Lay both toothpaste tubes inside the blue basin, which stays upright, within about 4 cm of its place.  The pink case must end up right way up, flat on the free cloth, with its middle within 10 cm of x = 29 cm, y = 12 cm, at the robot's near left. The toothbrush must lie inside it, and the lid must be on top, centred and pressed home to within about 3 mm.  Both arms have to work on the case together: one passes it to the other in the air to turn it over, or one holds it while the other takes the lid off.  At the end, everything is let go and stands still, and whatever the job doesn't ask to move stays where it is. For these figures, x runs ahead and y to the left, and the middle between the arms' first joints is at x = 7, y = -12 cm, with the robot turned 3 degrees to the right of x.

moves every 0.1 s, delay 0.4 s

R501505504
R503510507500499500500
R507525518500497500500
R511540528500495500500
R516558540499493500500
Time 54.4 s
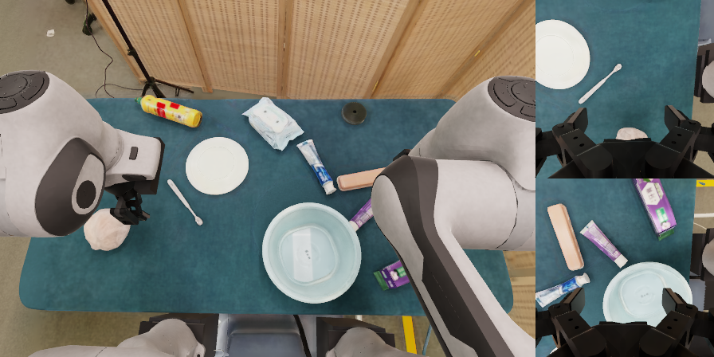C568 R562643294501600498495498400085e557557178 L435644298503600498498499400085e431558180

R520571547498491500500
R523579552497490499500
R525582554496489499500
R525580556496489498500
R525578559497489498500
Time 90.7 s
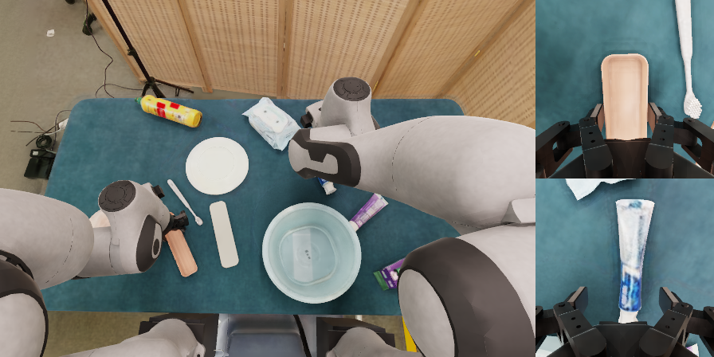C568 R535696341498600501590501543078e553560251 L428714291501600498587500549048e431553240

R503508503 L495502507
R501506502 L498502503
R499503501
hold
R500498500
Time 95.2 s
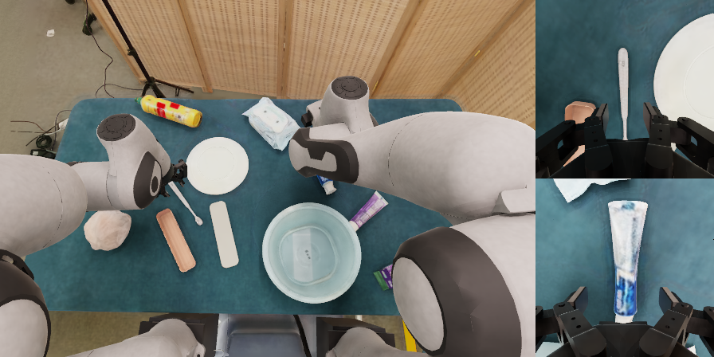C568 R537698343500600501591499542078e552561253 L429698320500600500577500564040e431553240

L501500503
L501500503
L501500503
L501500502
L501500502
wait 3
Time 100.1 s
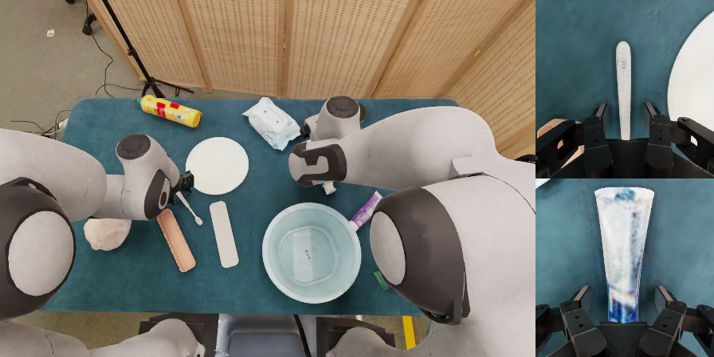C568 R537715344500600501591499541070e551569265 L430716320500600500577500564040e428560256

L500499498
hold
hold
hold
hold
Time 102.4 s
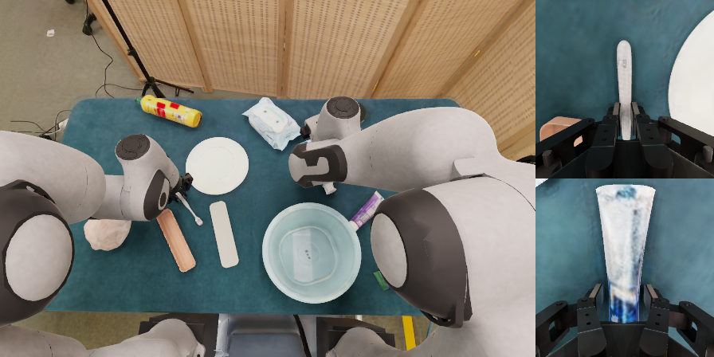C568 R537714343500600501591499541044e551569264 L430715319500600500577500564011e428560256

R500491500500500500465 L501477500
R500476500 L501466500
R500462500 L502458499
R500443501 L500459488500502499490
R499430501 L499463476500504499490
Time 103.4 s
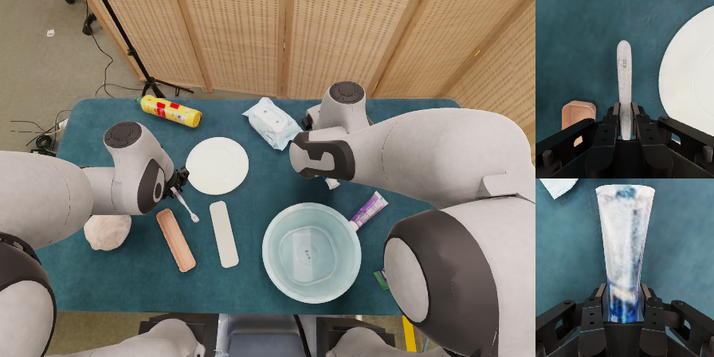C568 R538698344502600500591498541035e552562254 L430701316500600499579501562011e432554239

R490487423496519500490 L495511465504506500490
R488495411496522499490 L497513486504503500490
R487496405496523498490 L499514499503502499490
R487494405496524498490 L499510505503501499490
R487492406497524498490 L499509508
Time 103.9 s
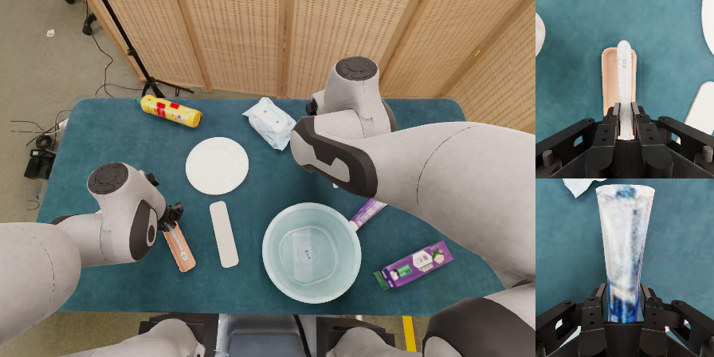C568 R537681332504600496596497528035e554554236 L428702290499600497585502552011e435550223

R487491408498524498490 L500508508
R487491409498524498490 L500508507
R488496419499521498490 L500508506
R489500430500519498490 L500508506
R491510454501513500490 L500509505
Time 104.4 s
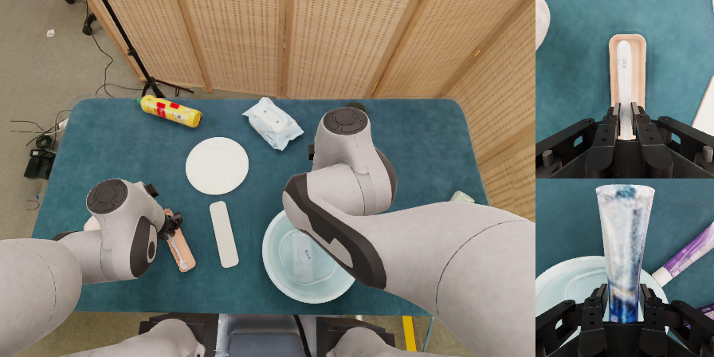C568 R534682298509599486600491499035e555550214 L428703288499600500586501552011e435550221

R492518473502508501490 L500508503
R492518489502504503490 L500505503
R491517500502503504490 L500502503
R489511504501502504490 L499499504
R488507506501501504490 L499497503
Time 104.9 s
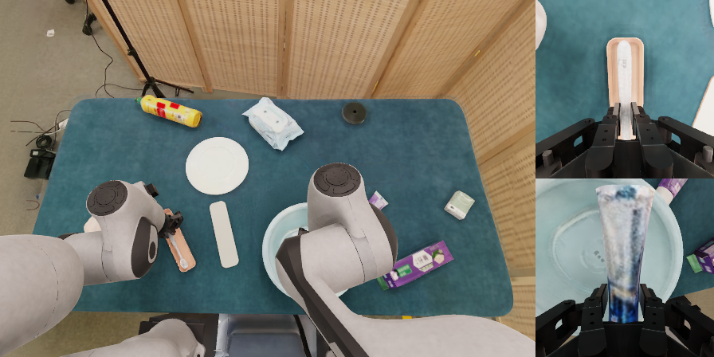C568 R533684272512598482596484479035e557552194 L428705289499600501586500551011e435550223

R487505506500501504490 L498497501
R487504506500501504490 L499498499
R487504506500501504490 L499498498
R487504506500501504490 L500498498
R489504505 L500498498
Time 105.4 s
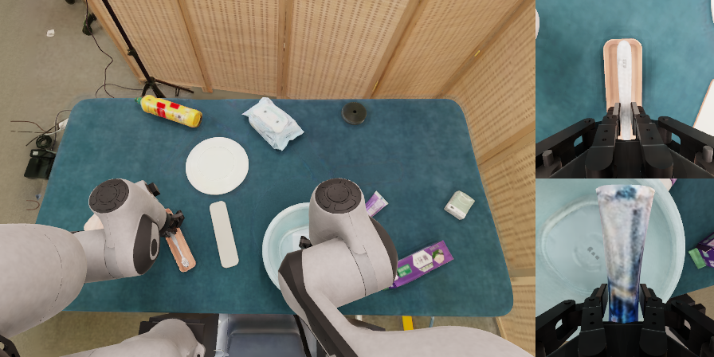C568 R534687271512598483596484477035e557552194 L428706290500600501586500551011e434550226

R493502504 L500498498
R495500504 L500498498
R498499503 L500498498
R499499502 L500498498
L500498498
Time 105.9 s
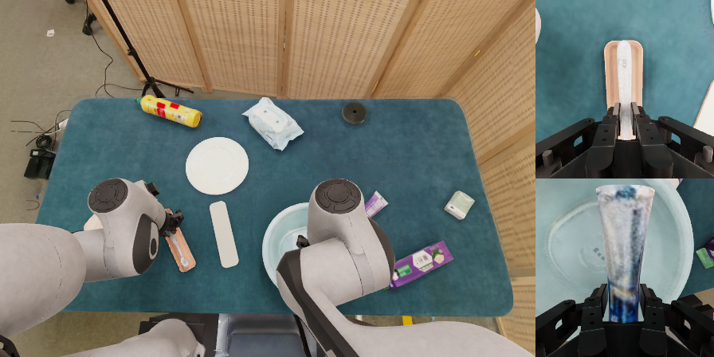C568 R532689271509598483596487475035e557552195 L428706290500600501586500551011e434550226

R502499500 L500498498
R502499499 L500498499
R502499499 L500498499
R502499499 L500498499
R502499499 L500498499
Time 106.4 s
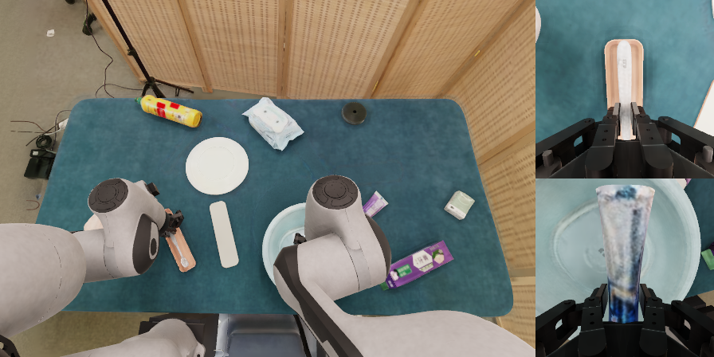C568 R530689272508598482596488476035e556551197 L428706290500600500586500551011e434550226

R502499499 L500498499
R502499499
R502499499
R502499499
R502499499
R502499499
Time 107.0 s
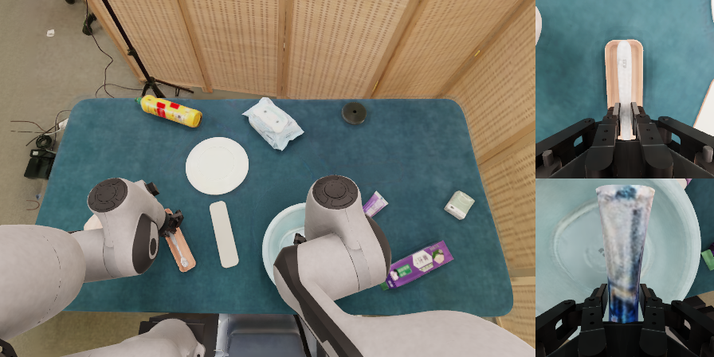C568 R530689272508598482596488476035e556551197 L428705290500600500586500551011e434550226

R502499499
R502499499
R502499499
hold
hold
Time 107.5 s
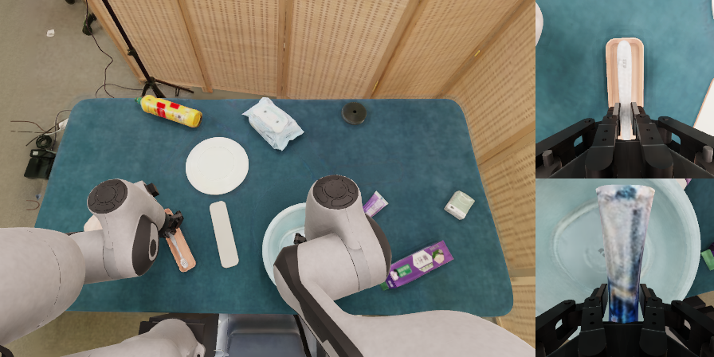C568 R531689272508598482596488476035e556551197 L428705289500600500586500551011e435550225

hold
hold
hold
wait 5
L500504501
L500508502
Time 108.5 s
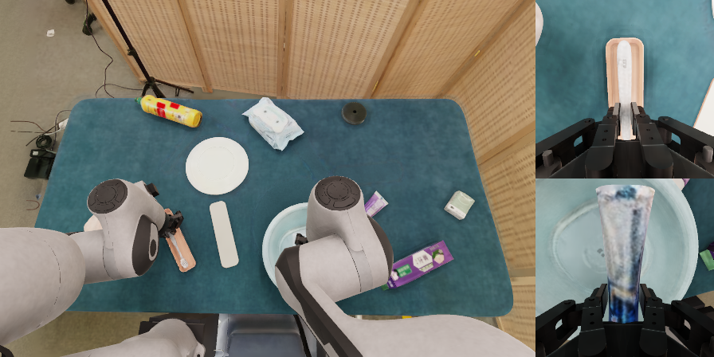C568 R531688272508598483596488476035e556551196 L428705289500600500586500551011e435550225

L500513502
L500518502
L500523501
L501527499
L501526499
L503524500
L503519501
L504514503
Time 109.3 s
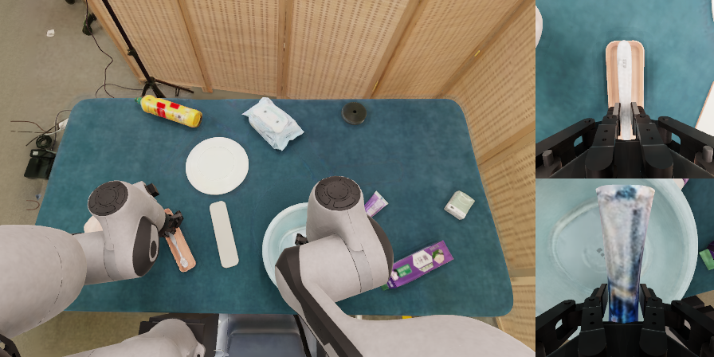C568 R531689272508598483596488476035e556551196 L427707290499600502586500550011e434551228

L503511504
L503509505
L503509505
L503509505
L502509504
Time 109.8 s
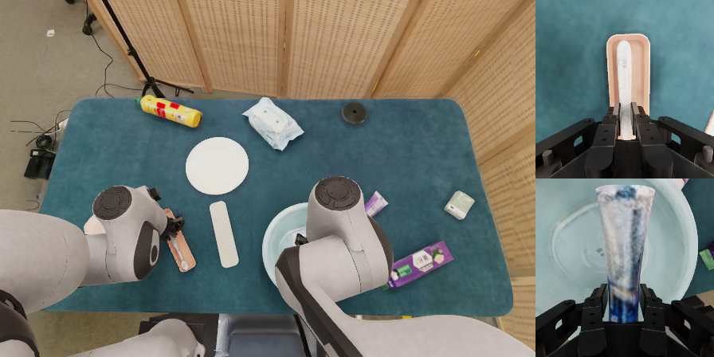C568 R531689272508598483596488476035e556551196 L427710288499600501587500550011e432552234

L502509502
L501508500
L500505500
hold
L499498500
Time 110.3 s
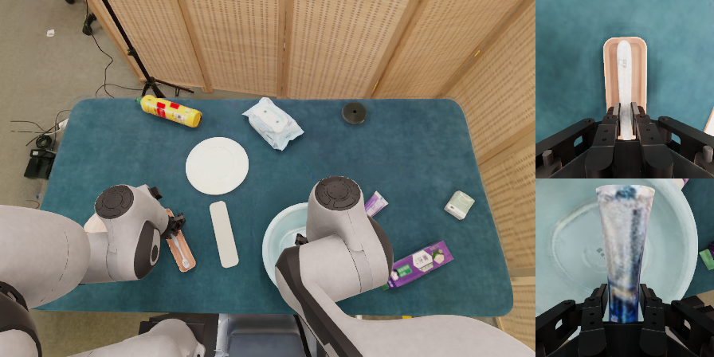C568 R531689272508598483596488476035e556551196 L428711290499600501586500551011e432552236

L499497500
L499496499
L499496499
L499496499
L499496499
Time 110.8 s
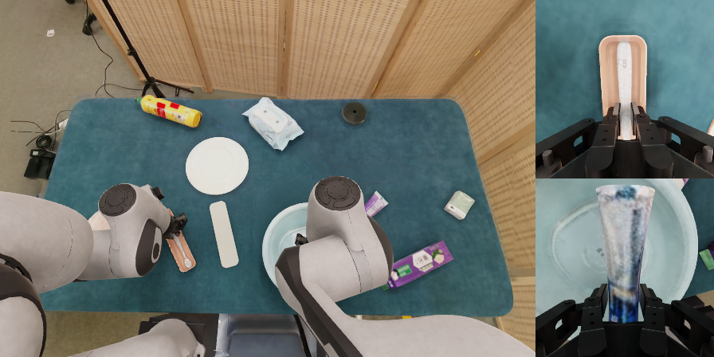C568 R531688272508598483596488476035e556551196 L428714290500600500586500551011e431553239

L499496499
L499496499
R499504500 L499495499500501500514
R499508500 L499495499500501500507
R499520500 L500494498500501500507
R499532499 L500495496
R498545499 L501492495
R498554497 L502489495
R498553497 L503477496
R499549498 L505467497
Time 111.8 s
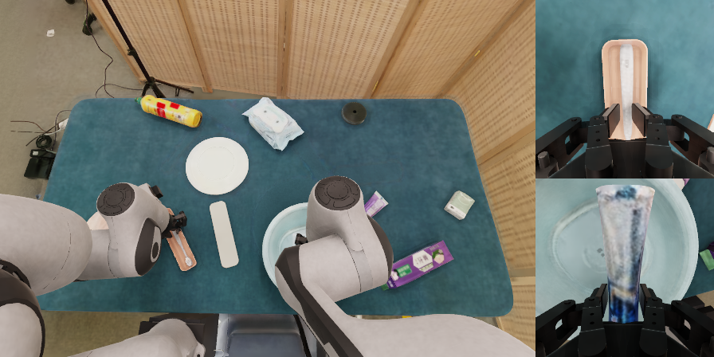C568 R531690272508598483596488476035e556551200 L428712291500600501586499552018e431553237

R500539499 L519463499
R500530501 L533462501
R499520502 L557468504502506500540
R499512503 L577475505504509501540
R499508503501501498514 L585477505506515502540
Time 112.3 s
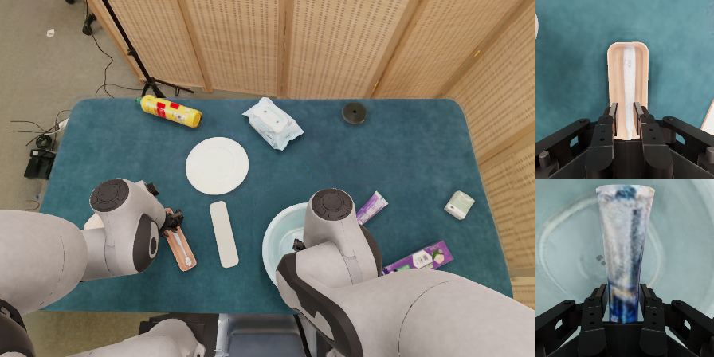C568 R531705271507598482597489477035e552550215 L427706291500600500585500552018e434551228

R500507503501501498513 L586476504507519503540
R500507503502502498513 L567479503506517503527
R500506502501502498509 L549482504504513502514
R499502501 L527489502502507501500
R499496500 L513495501
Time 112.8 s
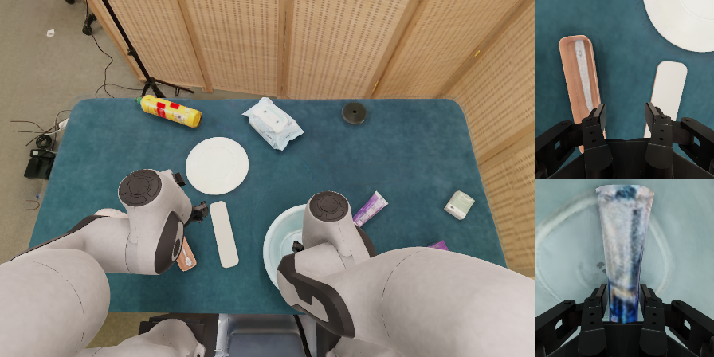C568 R531708271507598481597488478040e551551222 L451695295498600507593499538058e440550212

R499480501 L507499499
R500464500 L506501498
R501445499 L506501498
R502429499 L506501498
R509427505505505501527 L506501498
